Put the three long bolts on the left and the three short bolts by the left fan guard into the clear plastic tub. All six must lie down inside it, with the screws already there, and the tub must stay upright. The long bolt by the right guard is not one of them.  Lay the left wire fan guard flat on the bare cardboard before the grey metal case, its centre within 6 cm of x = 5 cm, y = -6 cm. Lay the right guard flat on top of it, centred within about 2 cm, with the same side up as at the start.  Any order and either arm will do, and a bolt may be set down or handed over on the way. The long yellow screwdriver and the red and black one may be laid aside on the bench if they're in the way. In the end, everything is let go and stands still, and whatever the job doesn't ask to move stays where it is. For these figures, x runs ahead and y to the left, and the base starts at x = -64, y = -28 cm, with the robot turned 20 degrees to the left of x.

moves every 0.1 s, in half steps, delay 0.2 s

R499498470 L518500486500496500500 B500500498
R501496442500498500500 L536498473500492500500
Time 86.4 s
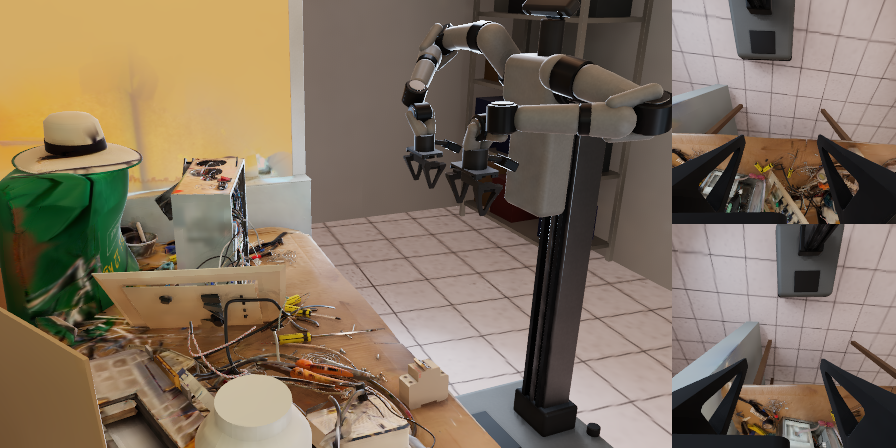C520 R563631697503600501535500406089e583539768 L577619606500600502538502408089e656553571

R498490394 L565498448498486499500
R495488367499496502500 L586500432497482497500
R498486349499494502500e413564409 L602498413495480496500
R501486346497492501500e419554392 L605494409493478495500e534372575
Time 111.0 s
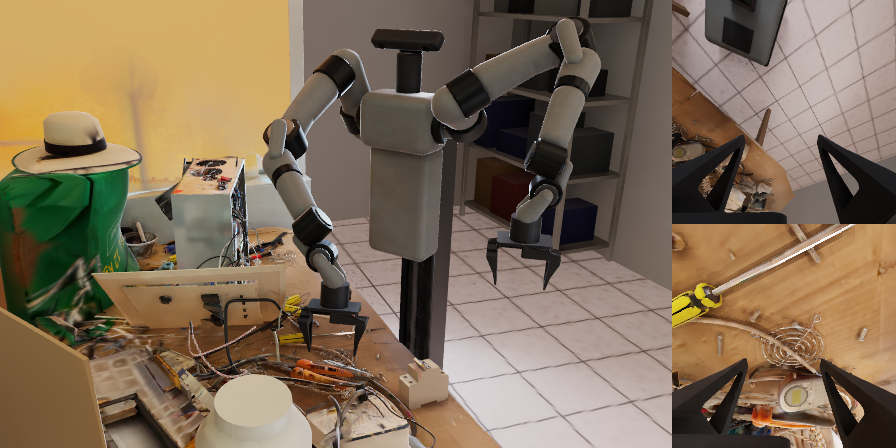C520 R497672536495598483599502484089e471580611 L590637541500600500597500474089e617525587

R507500500
R504500499
hold
hold
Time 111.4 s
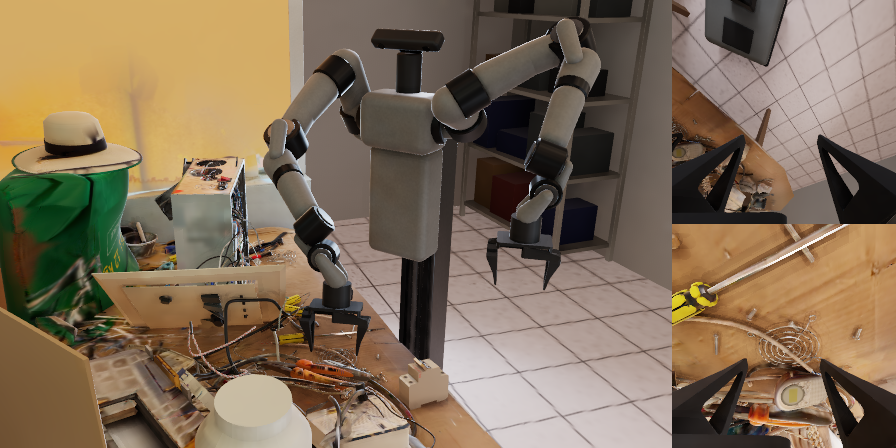C520 R498671535496598483599501484089e471580611 L590637541500600500597500474089e617525587

hold
R501504502
R502508503
R504508502
R504510502500500497500
R504510502
R504512502
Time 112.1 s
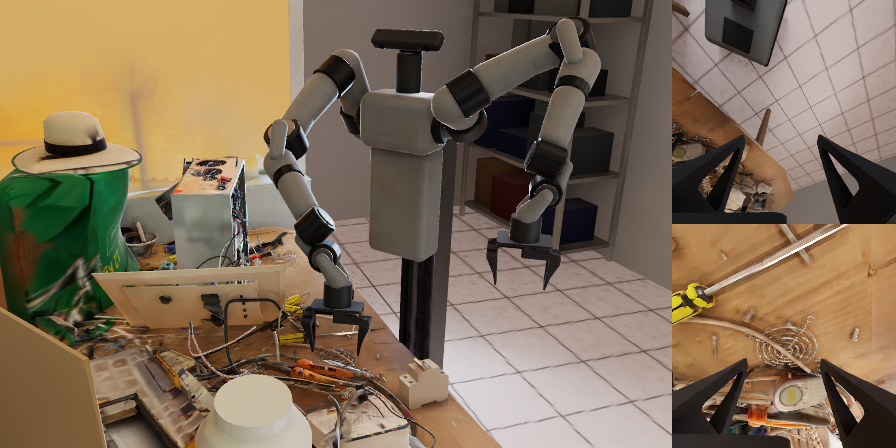C520 R499672536497599483599500484089e471580611 L590637541500600500597500474089e617525587

R498510501
R497506500
R497502500
R494506499
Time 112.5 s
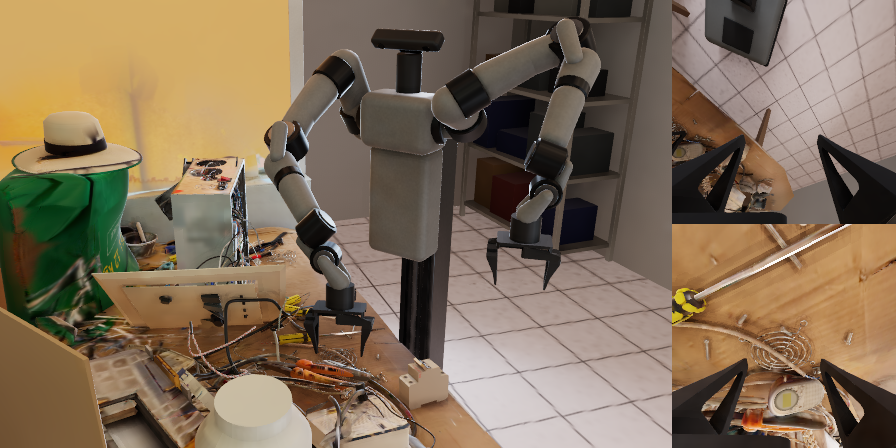C520 R500673536498599483599499485089e472581611 L590637541500600500597500474089e617525587

R494508499
R494510499
R497512500
R497512500
R497510500
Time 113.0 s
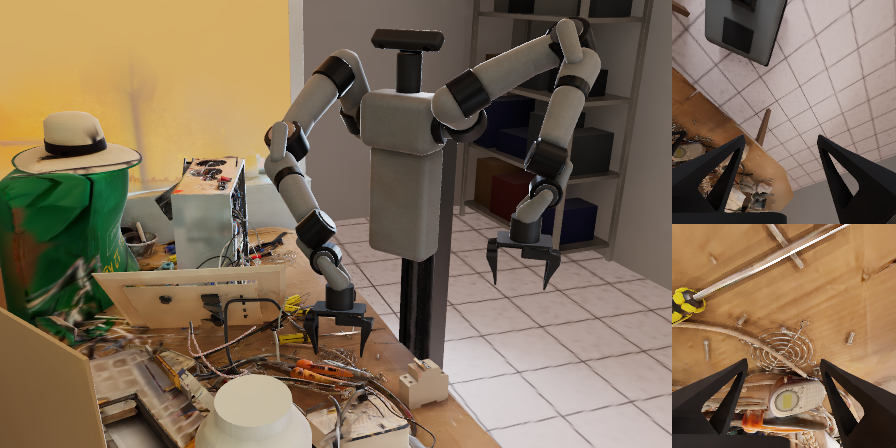C520 R500673536498599483599499485089e472581611 L590637541500600500597500474089e617525587

R497512500
R494512499
R496514501
R497510500
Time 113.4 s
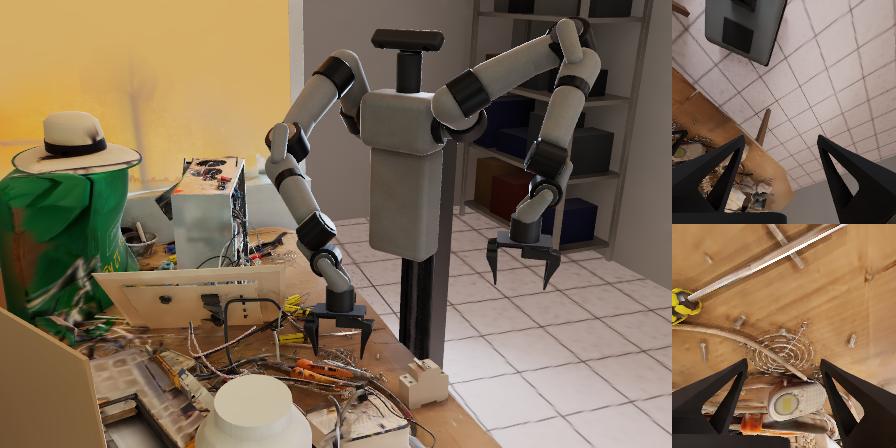C520 R500674536498599483599499485089e472582611 L590637541500600500597500474089e617525587

R497510500
R497510500
R496512501
R496510501
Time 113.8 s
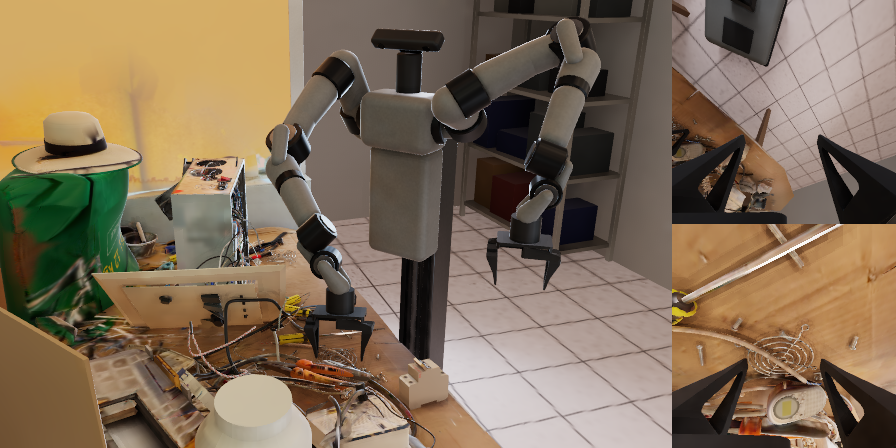C520 R500675536498599483599499485089e473583611 L590637541500600500597500474089e617525587

R496510501
R496510501
R496510501
R496510501
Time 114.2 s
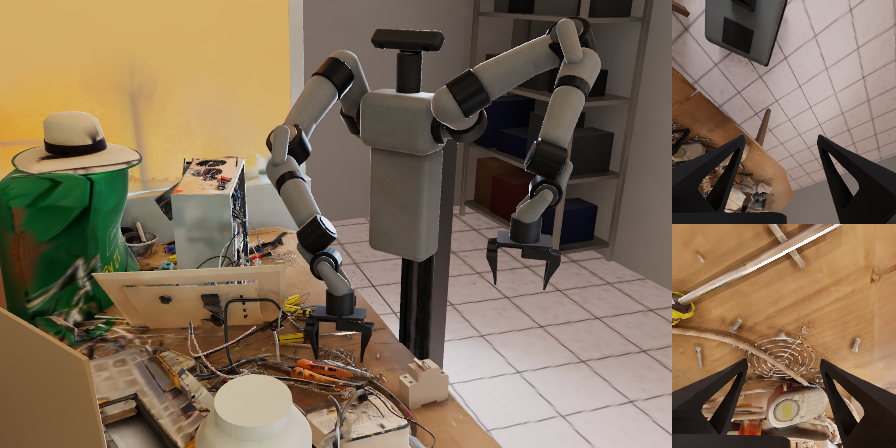C520 R500676536498599483599499484089e473583611 L590637541500600500597500474089e617525587

R496508501500498503460
R496506501500498503460
R496506501500500503460
R496506501500500503460
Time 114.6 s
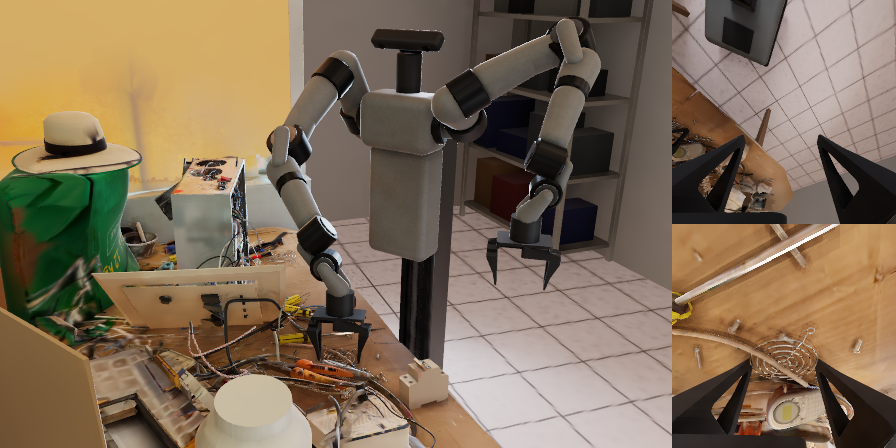C520 R501676536498599483599499485077e473583610 L590637541500600500597500474089e617525587

R496506501501500502460
R500500500
hold
hold
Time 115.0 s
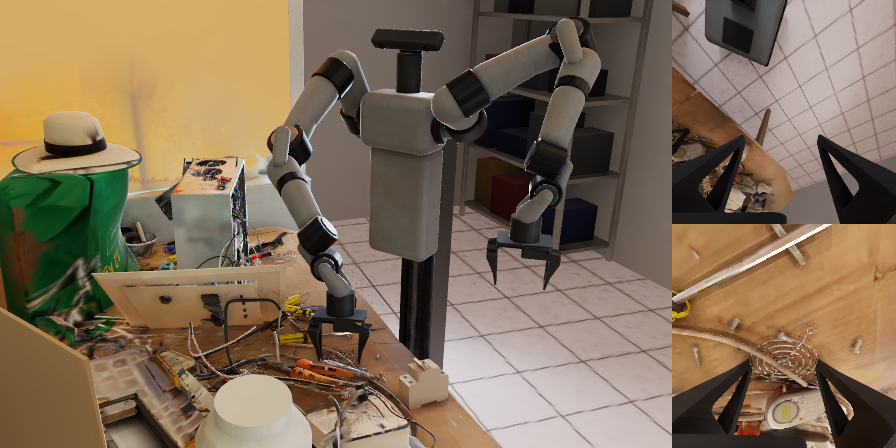C520 R501676535498599483599499485077e473583610 L590637541500600500597500474089e617525587

hold
R500478503
R498454504
R497430530
R492422559498504501490
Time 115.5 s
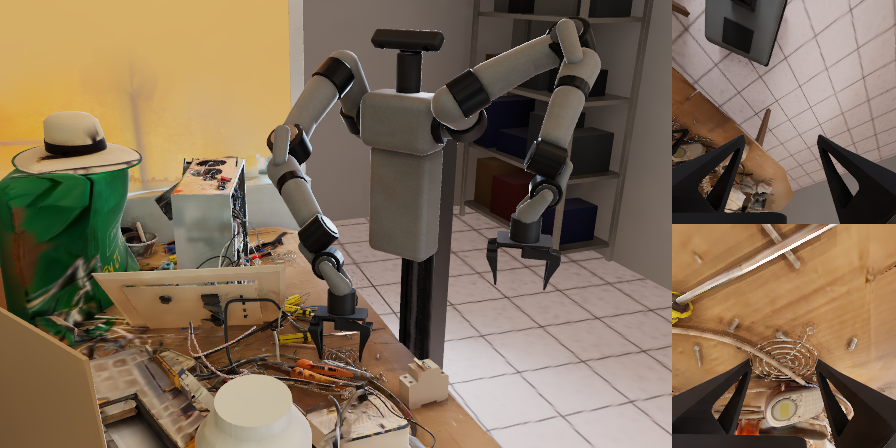C520 R503670537499599484599499486077e469579613 L590637541500600500597500474089e617525587

R472452599500510503490
R450482617500516503490
R440504633502518503490
R440506630501520502490
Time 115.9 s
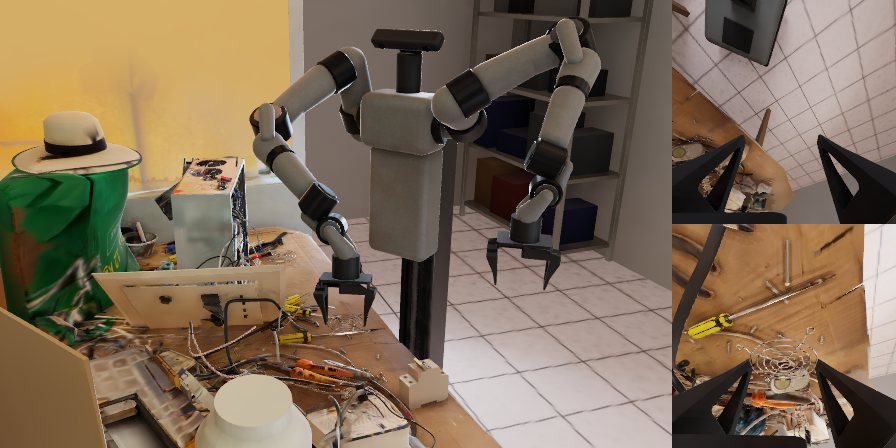C520 R501662556498599483598498481077e458570627 L590637541500600500597500474089e617525587

R445500624500520503490
R448502624500518503490
R448504624498518501490
R446506621498518501490
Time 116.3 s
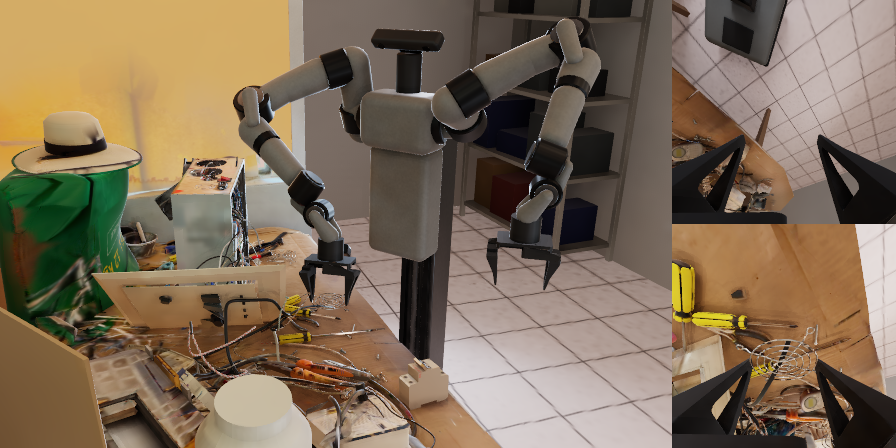C520 R493663579496599484596499471077e450564644 L590637541500600500597500474089e617525587

R443512620498518501490
R443516618498518501490
R442522616498518501490
R443524610498518501490
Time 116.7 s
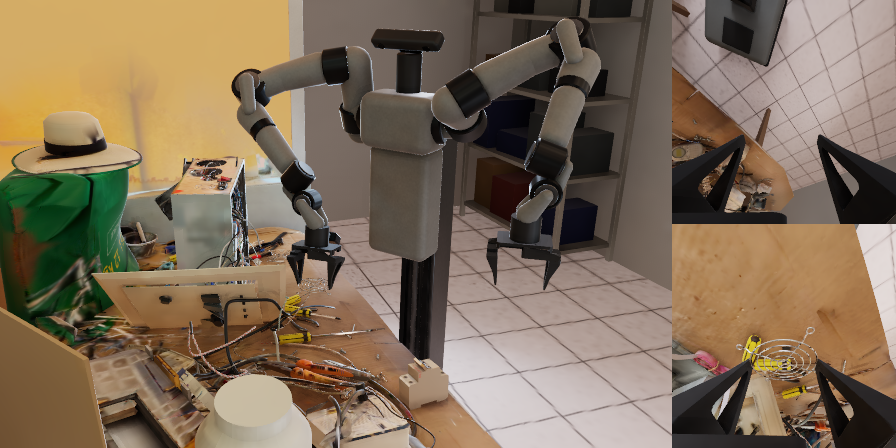C520 R484666604494599485592499461077e448558664 L590637541500600500597500474089e617525587

R456532578498514501490
R470536550498510501490
R488536517
R497536512
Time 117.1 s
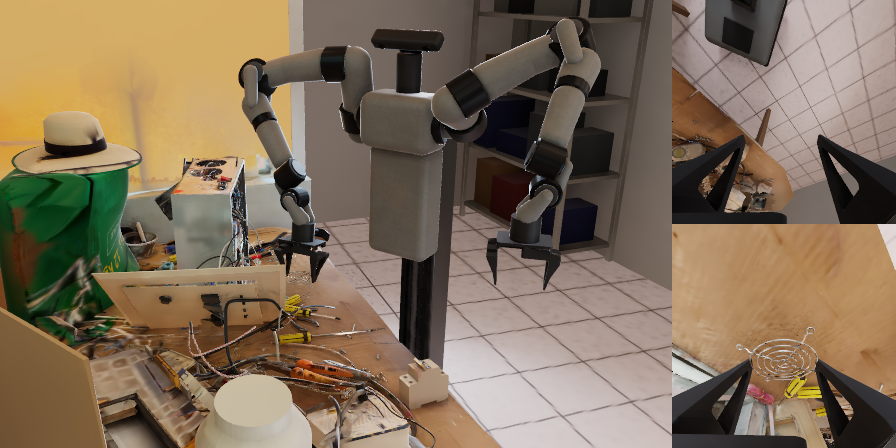C520 R475672621492599485588500452077e450555677 L590637541500600500597500474089e617525587

R501522502499500498515
R505510496499498498515
R502502496499498498514
R499502498
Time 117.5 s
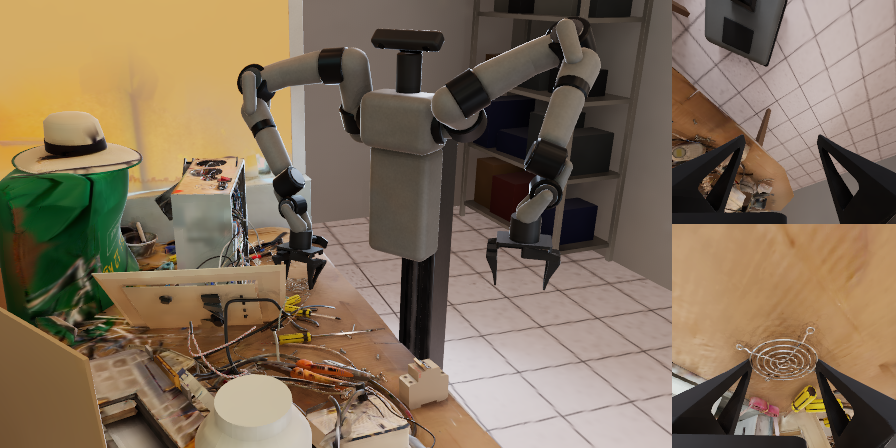C520 R475676622492599485587500452086e449557676 L590637541500600500597500474089e617525587

hold
hold
hold
hold
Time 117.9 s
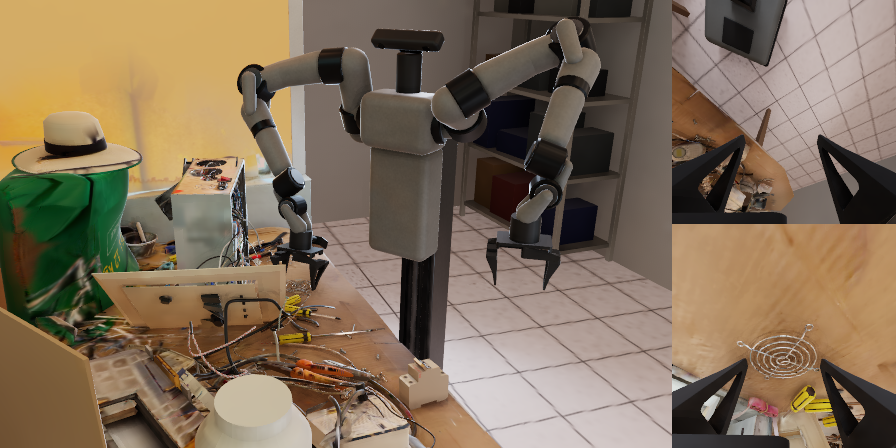C520 R475676622493599485588499452089e450556677 L590637541500600500597500474089e617525587

R497478502
R494452509
R483442540501494502500
R473448578504490499500
R464472612509484498500
R457486615507482500500
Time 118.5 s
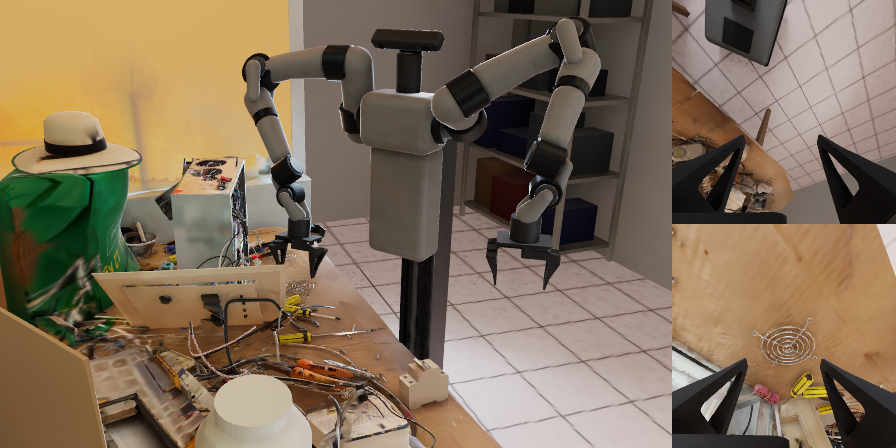C520 R474667630495599487590499457089e454549685 L590637541500600500597500474089e617525587

R459496621509480498500e555480584
R458496624509480498500e560486580
R465506624508484497500
R477516622509486496500
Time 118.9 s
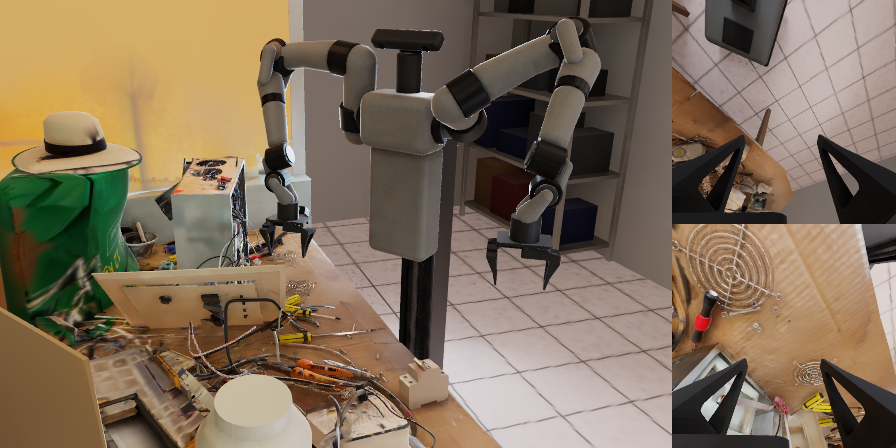C520 R465665656498600492597500475089e465543700 L590637541500600500597500474089e617525587

R472526586506492501500
R480532550
R495524524
R507512512
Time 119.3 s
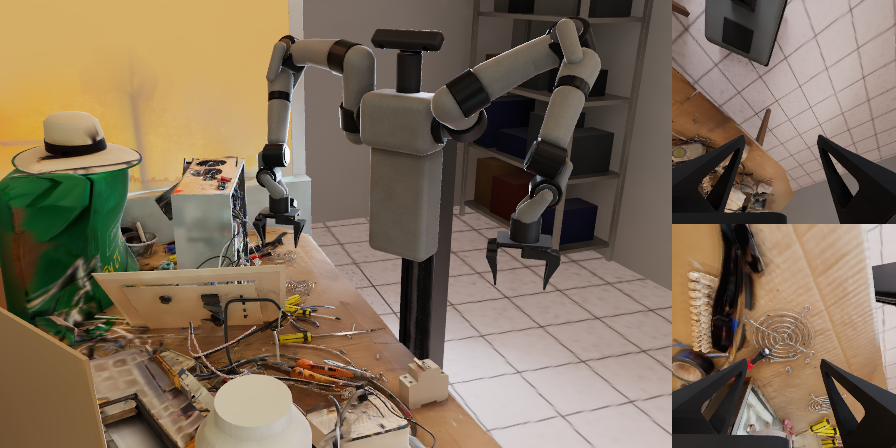C520 R459669671498600495598501479089e469542705 L590637541500600500597500474089e617525587

R505502496
R504502495
R502502496
R503502498
hold
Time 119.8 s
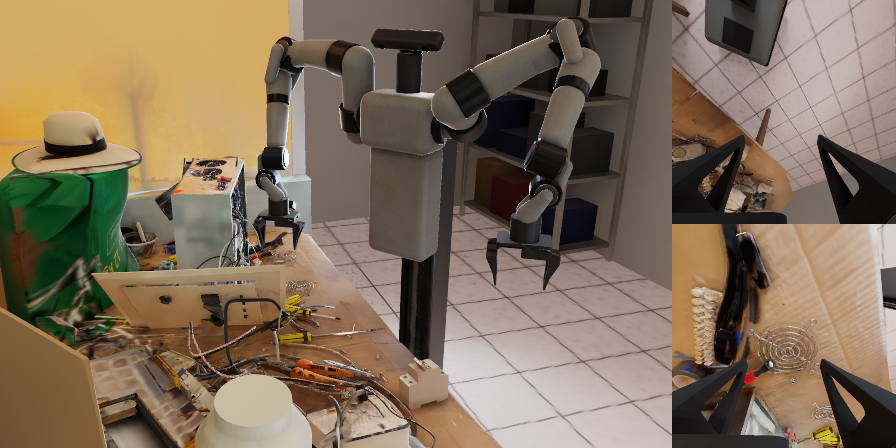C520 R460671673499600495598500479089e468542704 L590637541500600500597500474089e617525587

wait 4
R502504499
R503506498
R504508499
R504510502
R502510503
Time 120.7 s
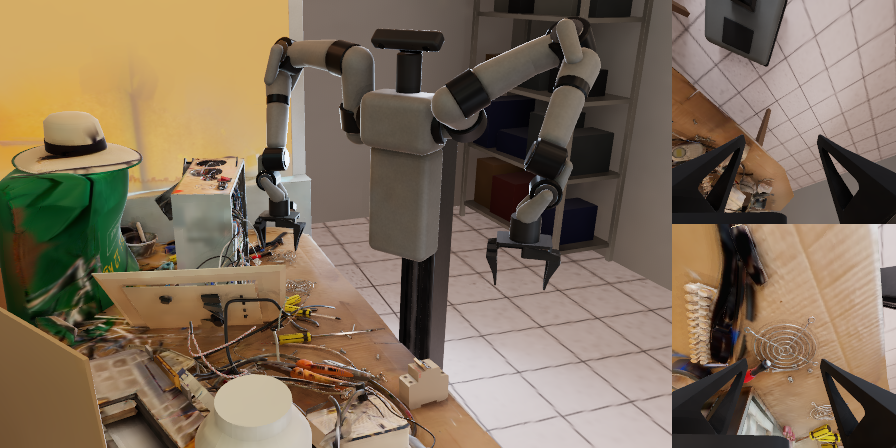C520 R461671672499600495598500480089e468543704 L590637541500600500597500474089e617525587

R504510505
R501508504
R499504506
R496502505
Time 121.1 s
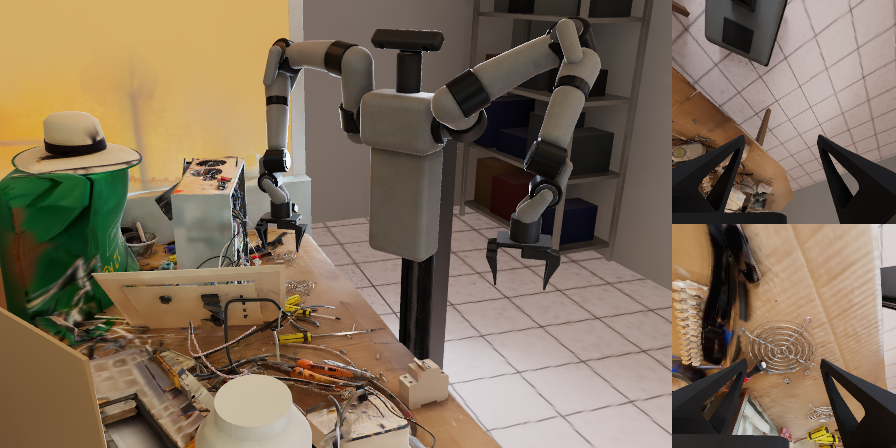C520 R462672672500600494598499480089e467543703 L590637541500600500597500474089e617525587

R496504505
R496508505
R496510505
R498510501
R498510501
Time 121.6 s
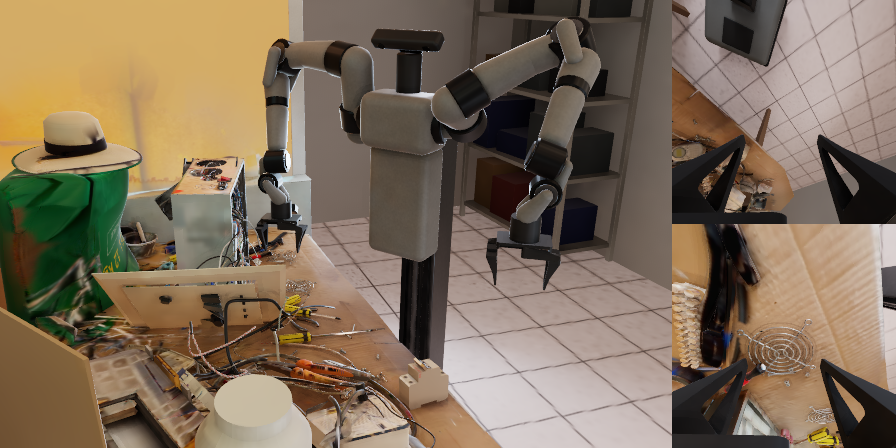C520 R462673672499600495598499480089e466544703 L590637541500600500597500474089e617525587

R496510501e492510503
R496510501e494510505
R502510509
R510512520
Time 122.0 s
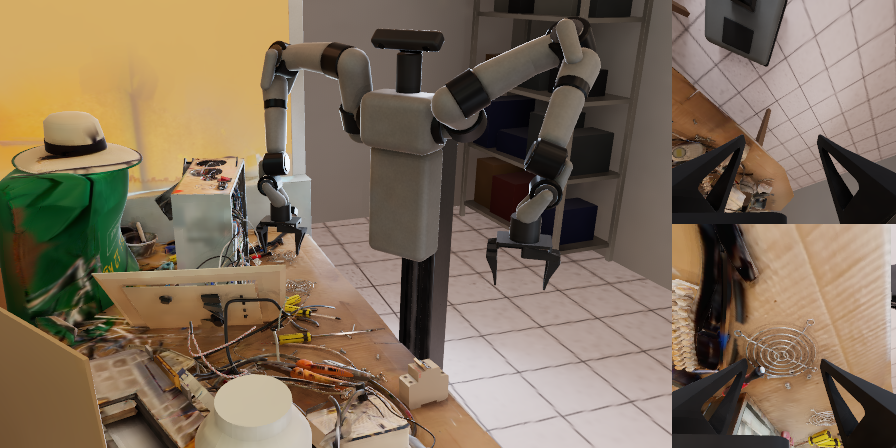C520 R461675670499600493598500480089e464545702 L590637541500600500597500474089e617525587

R499508508
R495506504
R494508502
R496508501
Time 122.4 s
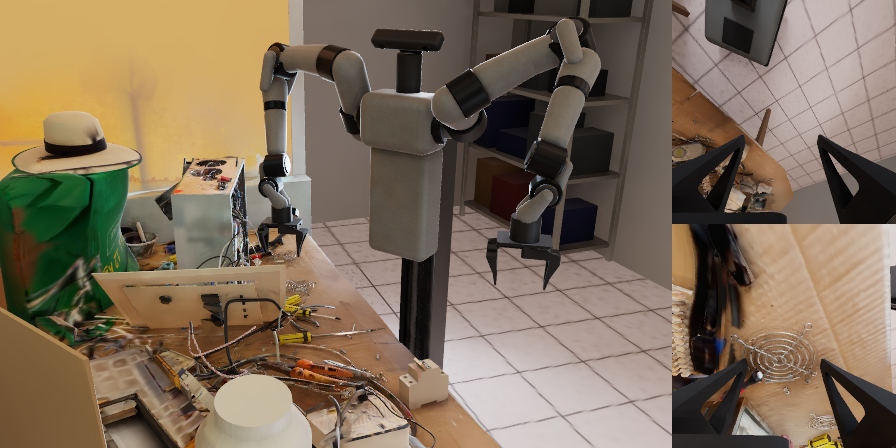C520 R462676672500600495598499479090e464546702 L590637541500600500597500474089e617525587

R496506501
R496506501
R494506499
R496506501
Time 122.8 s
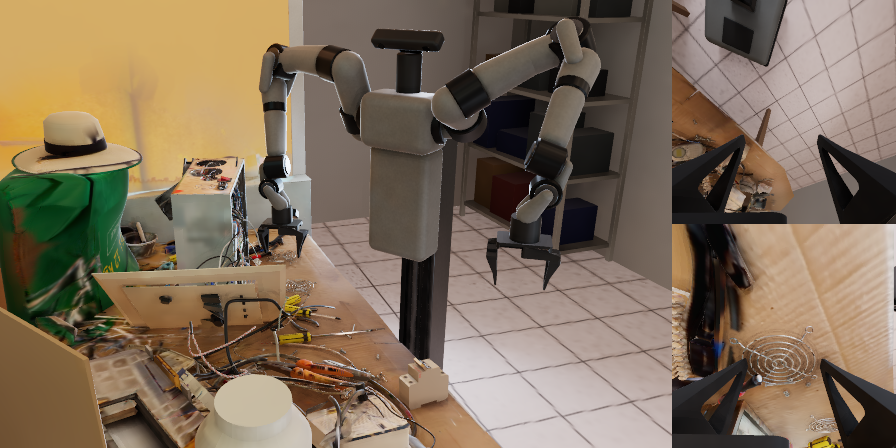C520 R462677672500600495598499480090e463546701 L590637541500600500597500474089e617525587

R500500500
hold
R497498500
hold
R497498500500500500460
R496498501500500500460
R496498501500500500460
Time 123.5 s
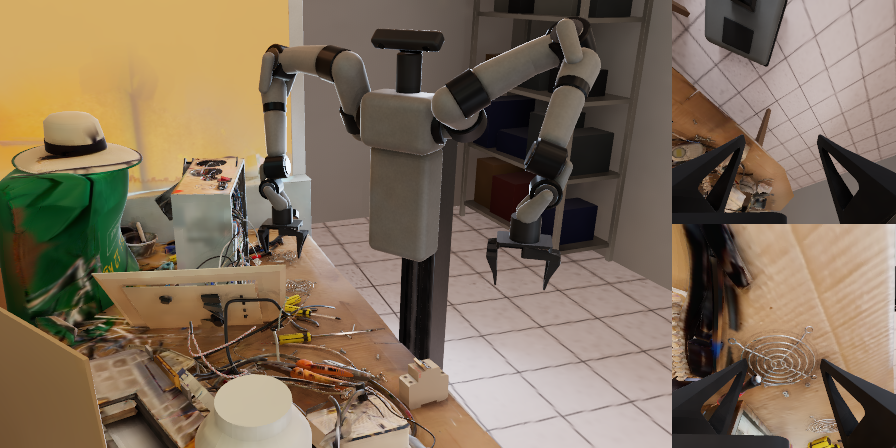C520 R462677672500600495598499480077e463546701 L590637541500600500597500474089e617525587

R496500501501500502460
R495500504501500502460
R497500502500500500460
hold
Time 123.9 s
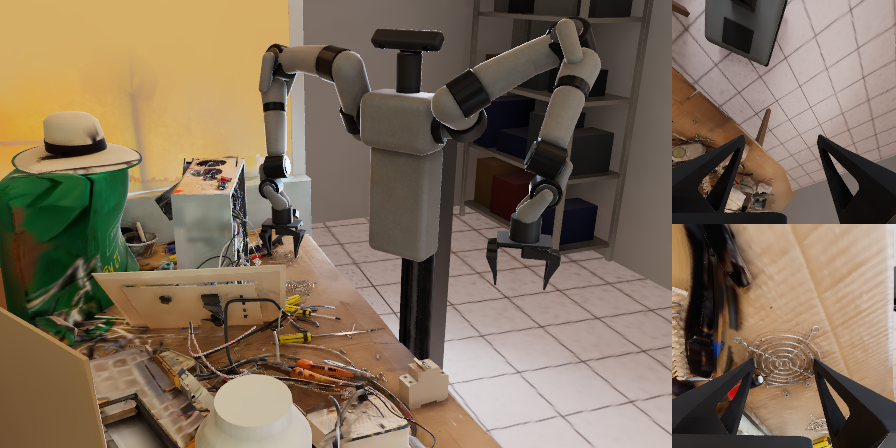C520 R462677672500600495598499480072e463546701 L590637541500600500597500474089e617525587

hold
hold
R512496506500500503490
R524490512
R538478514
